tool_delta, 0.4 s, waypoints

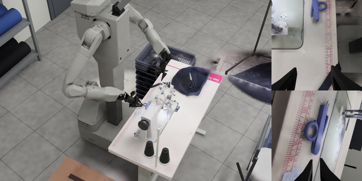R 48 2128 1906, 81 59 2, 59 -81 -2, 11. L 201 2021 2114, -26 82 -51, -88 1 47, 50. Base. Camera 2166, 0 72 70, 100 0 0

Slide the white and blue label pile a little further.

R489492492504496503498 L500500500500500500501 B500500500
